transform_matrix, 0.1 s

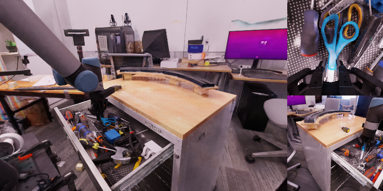R 413 171 -94, -1 0 -100, -88 -47 1, 17. Camera 188 -482 294, 58 72 -39, 77 -64 -3
matrix: 0.474 -0.881 -0.005 0.413 -0.881 -0.474 -0.004 0.171 0.001 0.006 -1.000 -0.094; gripper: 0.017

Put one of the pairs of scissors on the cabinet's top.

matrix: 0.475 -0.880 -0.005 0.414 -0.880 -0.475 -0.004 0.170 0.001 0.006 -1.000 -0.073; gripper: 0.000
